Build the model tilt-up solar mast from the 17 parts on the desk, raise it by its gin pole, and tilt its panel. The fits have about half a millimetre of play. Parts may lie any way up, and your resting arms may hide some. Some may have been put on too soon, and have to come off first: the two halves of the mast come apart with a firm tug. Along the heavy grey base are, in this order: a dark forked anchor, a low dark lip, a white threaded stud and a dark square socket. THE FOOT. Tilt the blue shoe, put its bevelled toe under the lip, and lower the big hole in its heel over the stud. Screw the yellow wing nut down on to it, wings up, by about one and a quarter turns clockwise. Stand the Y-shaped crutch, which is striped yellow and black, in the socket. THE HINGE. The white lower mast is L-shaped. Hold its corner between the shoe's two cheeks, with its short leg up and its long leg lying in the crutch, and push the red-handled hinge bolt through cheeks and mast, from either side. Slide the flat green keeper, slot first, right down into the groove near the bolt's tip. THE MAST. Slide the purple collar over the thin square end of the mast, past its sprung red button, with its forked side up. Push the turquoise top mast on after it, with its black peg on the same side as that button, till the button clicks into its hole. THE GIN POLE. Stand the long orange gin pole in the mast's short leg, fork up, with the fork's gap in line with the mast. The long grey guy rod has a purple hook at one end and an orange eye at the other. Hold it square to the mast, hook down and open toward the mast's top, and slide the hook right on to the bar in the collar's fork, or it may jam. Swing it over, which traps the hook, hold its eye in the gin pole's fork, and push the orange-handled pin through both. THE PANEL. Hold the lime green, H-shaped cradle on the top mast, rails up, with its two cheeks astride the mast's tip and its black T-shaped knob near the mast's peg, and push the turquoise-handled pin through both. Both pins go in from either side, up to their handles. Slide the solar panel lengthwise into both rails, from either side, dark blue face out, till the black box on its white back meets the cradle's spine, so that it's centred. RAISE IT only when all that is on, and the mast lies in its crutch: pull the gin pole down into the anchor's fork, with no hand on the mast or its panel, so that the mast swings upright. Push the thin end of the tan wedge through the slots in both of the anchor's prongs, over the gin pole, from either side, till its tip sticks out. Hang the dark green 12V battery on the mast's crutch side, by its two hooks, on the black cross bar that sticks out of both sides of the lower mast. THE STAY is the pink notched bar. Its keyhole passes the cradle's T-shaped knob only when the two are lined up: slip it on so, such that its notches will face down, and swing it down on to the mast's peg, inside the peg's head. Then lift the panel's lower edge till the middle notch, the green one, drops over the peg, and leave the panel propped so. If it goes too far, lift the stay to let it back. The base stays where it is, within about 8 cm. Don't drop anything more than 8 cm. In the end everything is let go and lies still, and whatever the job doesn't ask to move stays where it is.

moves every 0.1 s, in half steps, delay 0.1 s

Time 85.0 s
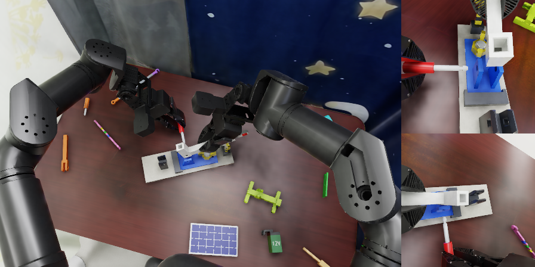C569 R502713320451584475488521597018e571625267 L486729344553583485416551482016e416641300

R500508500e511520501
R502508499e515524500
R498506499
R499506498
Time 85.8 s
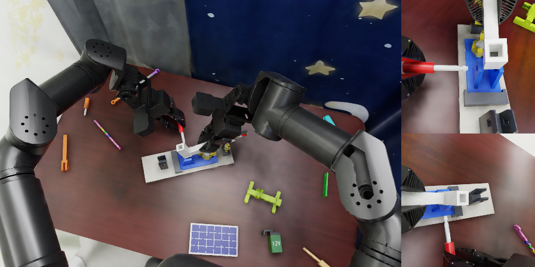C569 R502715321451584475487521597018e572629268 L486729344553583485416551482016e416641300

R500502500518494505490
R500502500520494503490
R502504499520494503490
R504508499520492505490
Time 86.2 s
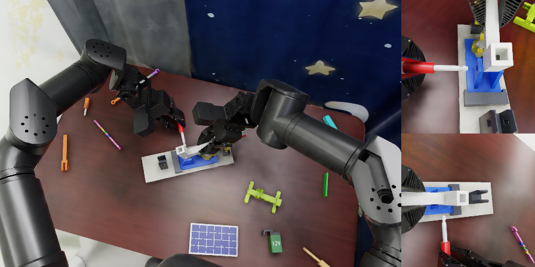C569 R502716320450585484482508598018e578630266 L486729344553583485416551482016e416641300

R504506501511496503490e522510491
R504504501e512508497
hold
hold
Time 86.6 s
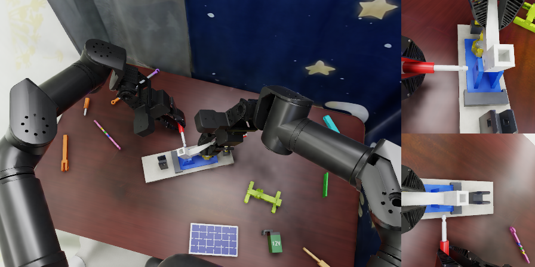C569 R502717320449585488479501598018e581631264 L486729344553583485416551482016e416641300

hold
R502518499
R502534499
R502526499
R502510499
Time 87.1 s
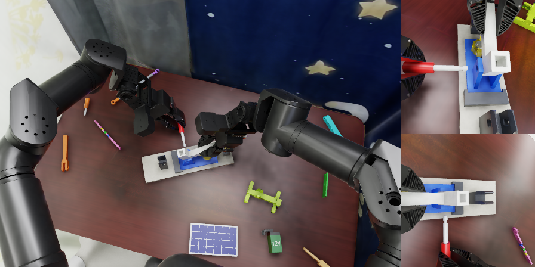C569 R502721320449585488479501598018e581633264 L486729344553583485416551482016e416641299

hold
hold
hold
R500502500
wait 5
R500502500
hold
hold
hold
hold
L501498496
L501498489501500502490
L501498489
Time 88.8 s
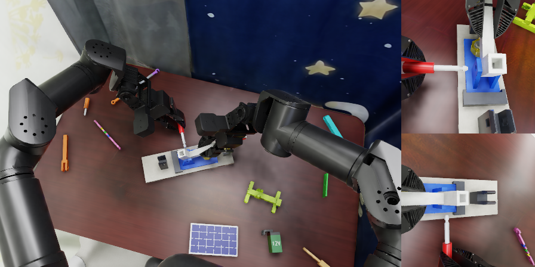C569 R502721320449585488479501598018e581633265 L486729343553583485416551482016e416641299

L501500489
L500502492
L498502494
Re508510498 L499500496
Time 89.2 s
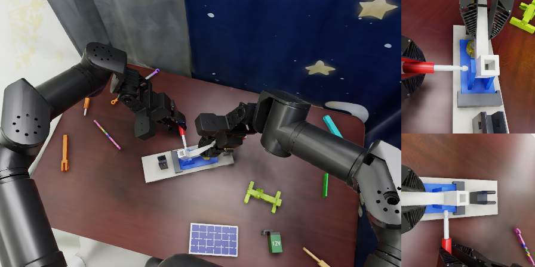C569 R502721320449585488479501598018e581634265 L487729341553583485416551482016e414640299

Re510512497 L499500496
L499500496
L497502497
L499502496
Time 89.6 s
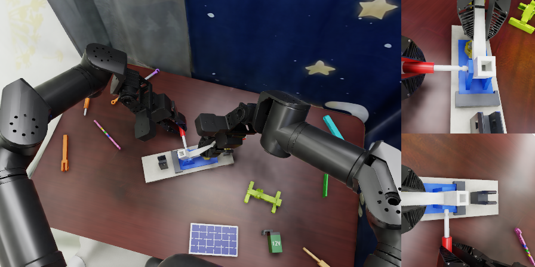C569 R502722320449585488479501598018e582635264 L487729340553583485416551482016e413639298

L498502494
L498500494
L500500494
L501500496
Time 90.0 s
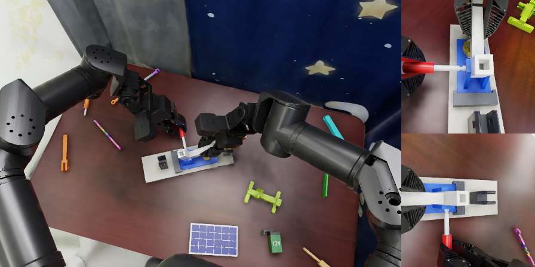C569 R502721320449585488479501598018e582635264 L487729339553584486416551482016e412639298

R500502500 L501502496
R502502501e508512498 L500502494
R502500501e509512495 L502502491
R498498501 L504502491
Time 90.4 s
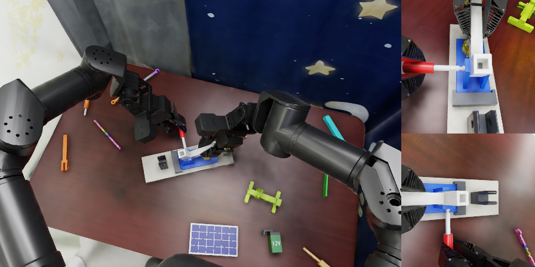C569 R502722320449585488479501598018e582636264 L487729339553584486415550482016e412638298

R498498499 L502500493
L502500491
R500500500 L502500491
L502500491
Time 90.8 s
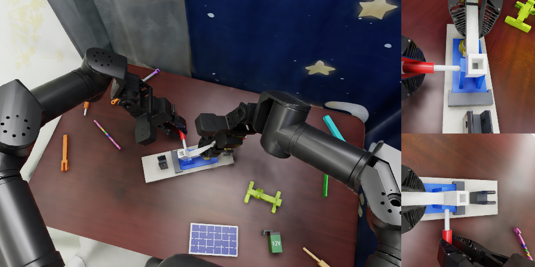C569 R502721320449585488479501598018e583636264 L487729337553584486415550482016e411638297

L502500491
L500500494
L501500496
hold
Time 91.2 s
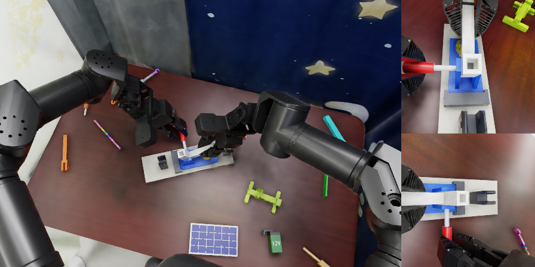C569 R502721320449585488479501598018e583637264 L488729336553584485415550482016e410637297

hold
L500500494
L503500489
L504500484
L503500482
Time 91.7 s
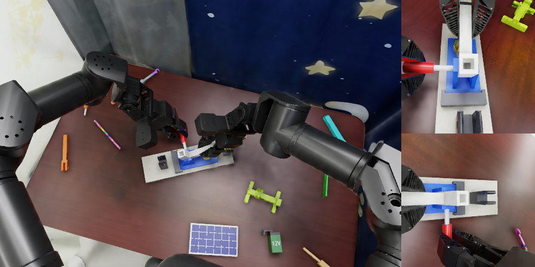C569 R502721320449585488479501598018e583637264 L488729335553584486415550482016e409637296

L504502478
L503500482
L504500484
L503500482
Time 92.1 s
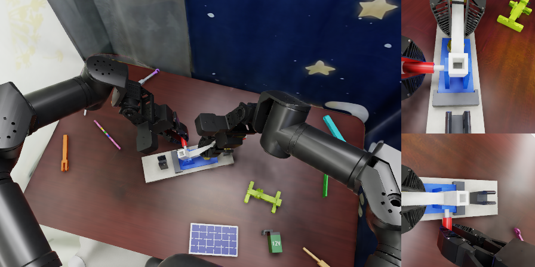C569 R502721320449585488479501598018e583637264 L489729332553584486415550482016e406636295

L503500482
L504500484
L502500491
L501500496
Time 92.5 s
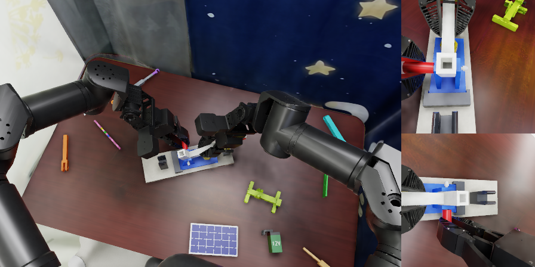C569 R502721320449585488479501598018e583637264 L489729329553584486415550482016e405635295

hold
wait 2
R500500500502500499514 L499500498502500501514
R500500500502500499514 L499500498501500502514
R500500500500500500512 L499500498500500500512
